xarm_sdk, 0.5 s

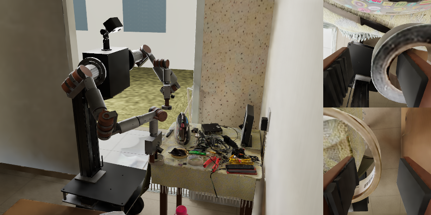R 408 -341 43, -1 -1 -100, -2 -100 1, 35. L 336 103 209, 5 -9 -99, 33 -94 10, 39. Camera 933 -1683 876, -32 88 -34, 94 34 0
right.set_servo_cartesian([407.5, -341.1, 43.4, 179.5, 0.3, -1.1])
right.set_gripper_position(413)
left.set_servo_cartesian([336.3, 102.8, 208.5, 174.0, -0.9, 19.6])
left.set_gripper_position(466)

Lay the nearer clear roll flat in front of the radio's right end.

right.set_servo_cartesian([407.3, -341.1, 41.1, 179.5, 0.4, -1.1])
right.set_gripper_position(0)
left.set_servo_cartesian([336.3, 102.6, 208.6, 174.0, -0.9, 19.5])
left.set_gripper_position(449)
